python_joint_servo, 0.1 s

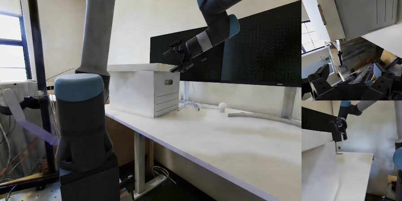R joints -202 -80 95 -47 -59 -56, 400 121 299, -49 74 -46, 2 -52 -85, 85. Camera -57 -426 252, 54 82 -19, 84 -55 0
arm.servo_j([-3.517, -1.396, 1.654, -0.826, -1.037, -0.976])
arm.gripper.move(0.085)

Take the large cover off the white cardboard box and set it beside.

arm.servo_j([-3.502, -1.233, 1.561, -0.640, -0.907, -1.285])
